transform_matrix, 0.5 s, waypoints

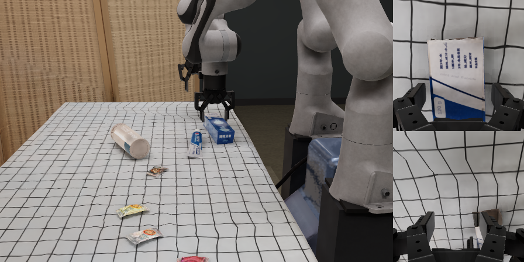R 396 -424 118, 1 42 -91, -100 1 0, 50. L 327 -275 40, -1 2 -100, -99 -14 1, 72. Camera 374 1181 438, 1 -96 -29, -100 -1 0
right matrix: -0.011 -1.000 0.009 0.396 -0.909 0.014 0.416 -0.424 -0.416 -0.003 -0.909 0.118; gripper: 0.050
left matrix: 0.140 -0.990 -0.011 0.327 -0.990 -0.140 0.019 -0.275 -0.021 0.008 -1.000 0.040; gripper: 0.072

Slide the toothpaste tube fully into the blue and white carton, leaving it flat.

right matrix: -0.013 -1.000 0.008 0.394 -0.909 0.015 0.416 -0.423 -0.416 -0.002 -0.909 0.118
left matrix: 0.141 -0.990 -0.002 0.326 -0.990 -0.141 -0.003 -0.276 0.003 0.002 -1.000 0.023
